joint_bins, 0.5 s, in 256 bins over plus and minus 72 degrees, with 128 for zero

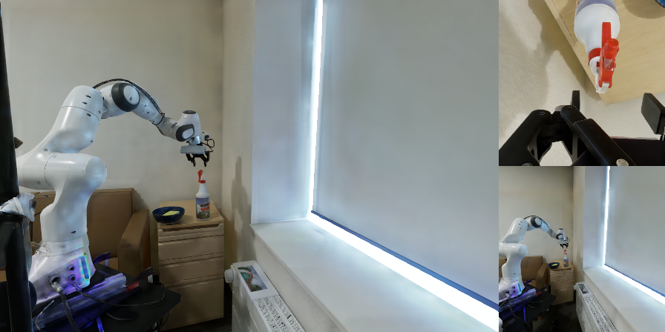R joints 25 31 -21 -89 29 144 -33, 798 116 344, 46 18 -87, -35 94 0, 64. Camera -390 -822 528, 88 45 -12, 45 -89 2

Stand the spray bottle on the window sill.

125 140 131 138 131 130 127 172
